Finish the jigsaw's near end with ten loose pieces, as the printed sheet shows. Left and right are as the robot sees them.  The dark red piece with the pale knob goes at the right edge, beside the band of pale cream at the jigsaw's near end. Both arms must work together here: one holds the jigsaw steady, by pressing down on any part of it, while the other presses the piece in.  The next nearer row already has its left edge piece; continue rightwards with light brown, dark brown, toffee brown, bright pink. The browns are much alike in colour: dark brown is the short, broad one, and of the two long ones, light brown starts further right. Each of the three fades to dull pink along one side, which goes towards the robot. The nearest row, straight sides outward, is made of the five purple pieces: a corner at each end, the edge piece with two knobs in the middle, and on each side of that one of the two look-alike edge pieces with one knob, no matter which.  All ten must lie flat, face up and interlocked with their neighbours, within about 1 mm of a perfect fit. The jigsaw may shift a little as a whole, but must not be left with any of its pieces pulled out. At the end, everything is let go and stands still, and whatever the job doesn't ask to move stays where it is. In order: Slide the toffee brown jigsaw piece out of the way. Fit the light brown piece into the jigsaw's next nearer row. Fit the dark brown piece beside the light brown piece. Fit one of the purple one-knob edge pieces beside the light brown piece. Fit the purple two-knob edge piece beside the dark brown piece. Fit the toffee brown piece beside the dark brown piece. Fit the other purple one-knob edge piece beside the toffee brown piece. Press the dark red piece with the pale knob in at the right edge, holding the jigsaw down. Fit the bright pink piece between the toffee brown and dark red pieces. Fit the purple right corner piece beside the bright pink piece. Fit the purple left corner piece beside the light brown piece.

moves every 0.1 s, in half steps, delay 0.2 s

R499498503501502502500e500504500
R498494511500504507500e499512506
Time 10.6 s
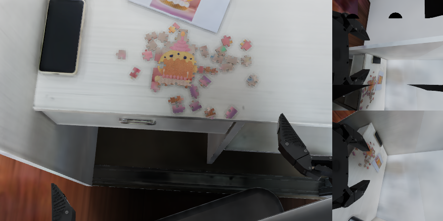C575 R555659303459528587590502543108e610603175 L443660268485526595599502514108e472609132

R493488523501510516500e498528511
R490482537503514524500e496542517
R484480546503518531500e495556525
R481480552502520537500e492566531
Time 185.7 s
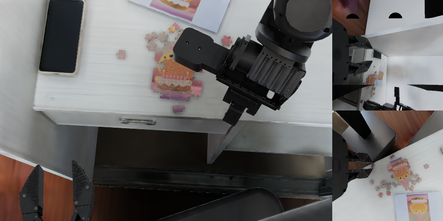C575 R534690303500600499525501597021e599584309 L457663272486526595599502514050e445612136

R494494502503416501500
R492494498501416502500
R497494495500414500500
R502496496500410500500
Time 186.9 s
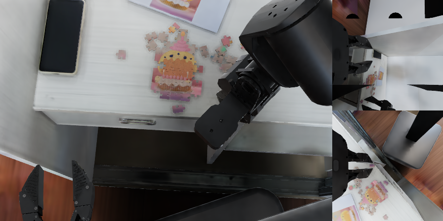C575 R533693303500600500428500569021e594570310 L457663272486526595599502514050e445612136

hold
R497512499500490500500
R499524498500478500500
R505524497499486498500
R506518498
R500514500
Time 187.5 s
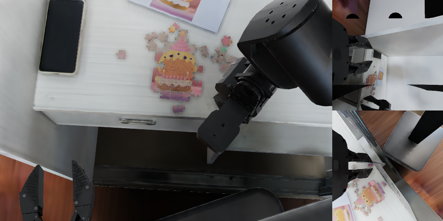C575 R533696303500600500422500562021e593571311 L457663272486526595599502514050e445612136

R499512498
R499508498
R501506497
R499504498500500500489
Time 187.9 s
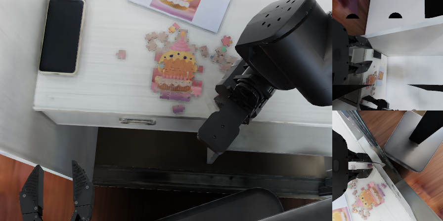C575 R533698303501600500422501562021e592571311 L457663272486526595599502514050e445612136

R499504498500500500489
R501504497500500500492
R504504495
R506504494
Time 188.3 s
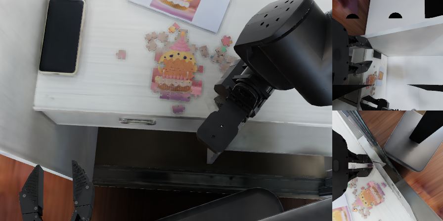C575 R532698304500600500422500562014e592572311 L457663272486526595599502514050e445612136

R506504494
R504504495498500501506
R504504495
R506492494
R506478494
R501458497499516498500
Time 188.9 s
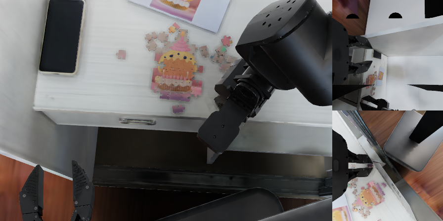C575 R533697303500600500422500562014e593571311 L457663272486526595599502514050e445612136

R498444501500534500500
R485462507502538503500
R482488509502538503500
R478504507500538500500
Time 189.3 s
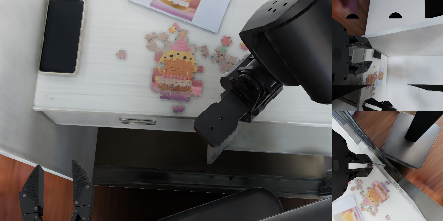C575 R533690303500600500438500579014e594571311 L457663272486526595599502514050e445612136

R475506509498538501500
R467508512499538503500
R468510513501538502500
R467508512500536500500
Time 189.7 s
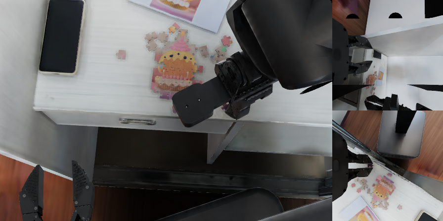C575 R529691306500600500463500593014e591578311 L457663272486526595599502514050e445612136

R471508511498532501500
R478506510498524501500
R484506508500520500500
R484504508500522500500
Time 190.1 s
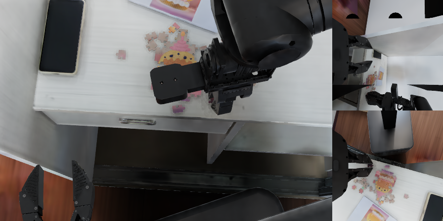C575 R524692308500600500482500598014e588583312 L457663272486526595599502514050e445612136

R486504504500522500500
R489502505500516500500
R488504503498524501500e491500501
R485504507499536503500e493502500
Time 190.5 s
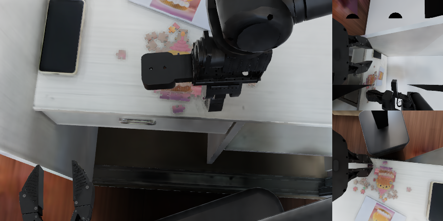C575 R522693309501600500496500600014e585586312 L457663272486526595599502514050e445612136

R495502510502522499500
R500502504
hold
hold
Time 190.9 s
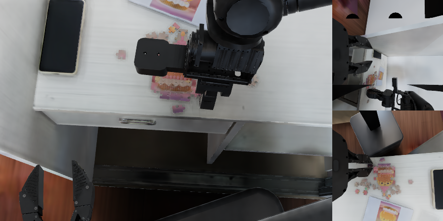C575 R520693310500600500511500599014e584586312 L457663272486526595599502514050e445612136

hold
R493504500
R486508500
R483510499
R487508499
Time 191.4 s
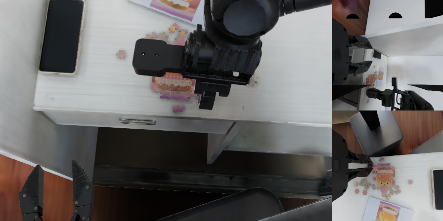C575 R519694310501600500511500599014e583586312 L457663272486526595599502514050e445612136

R490510499
R490510499
R490510499
R492508498
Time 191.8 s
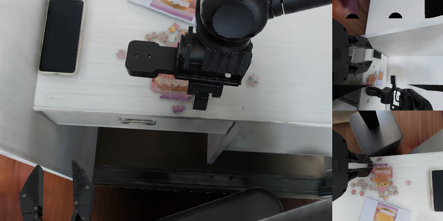C575 R516696310501600500511500599014e580588312 L457663272486526595599502514050e445612136

R494508499
R497504499
hold
hold
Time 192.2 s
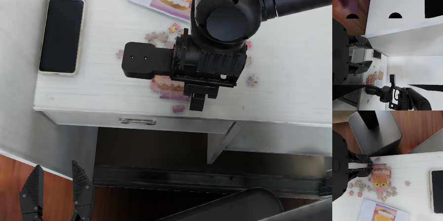C575 R515697310501600500511500599014e579588312 L457663272486526595599502514050e445612136

hold
hold
hold
hold
hold
hold
hold
hold
hold
R499500498
R497500499
hold
hold
hold
hold
hold
hold
hold
hold
hold
hold
hold
hold
R503500501
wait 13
R500500500500498500514
R500500500500498500505
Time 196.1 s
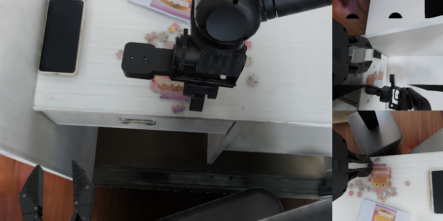C575 R515697310500600500511500599015e579588312 L457663272486526595599502514050e445612136

hold
hold
hold
hold
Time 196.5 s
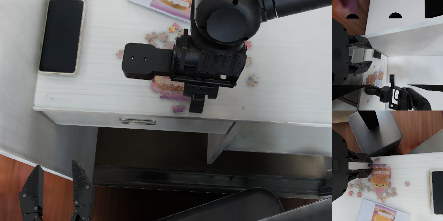C575 R515697310500600500510500599019e579588312 L457663272486526595599502514050e445612136

R500496500
R500494500
R500494500500500500488
R500498500501500502488
R498504501501500502491
R498510501
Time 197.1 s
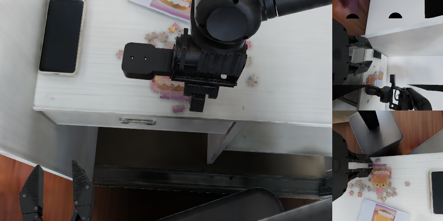C575 R516696310500600500510500599009e579588312 L457663272486526595599502514050e445612136

R500512496
R505514492
R505512492
R505510492
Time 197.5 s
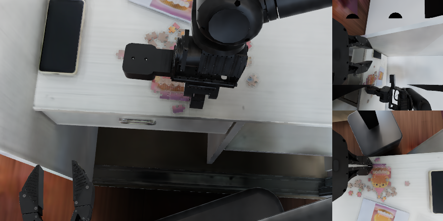C575 R515697310500600501510499599005e579588312 L457663272486526595599502514050e445612136

R505508492
R503506493
R502502496
R502504496
R502504496
R502504496
R502504496
R502504496
R501504494
R501504494
R502504496
R502504496
R502504496
R502504496
R502504496
R502504496
R494492506
R487482518
R474476504500488500517
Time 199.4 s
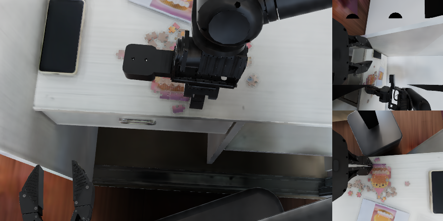C575 R515697310500600500510500599004e578588312 L457663272486526595599502514050e445612136

R471478488500480500517
R473482477500478500513
R482488487501486502505
R485494488501488502500
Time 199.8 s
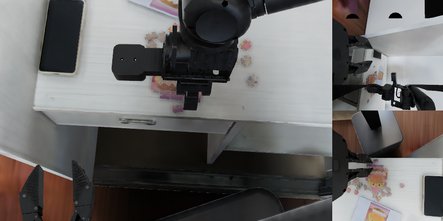C575 R511693309500600500498500600020e574586313 L457663272486526595599502514050e445612136

R485498488500486500500
R486500485498486501500
R488500489500490500500
R491500489500490500500e483488499
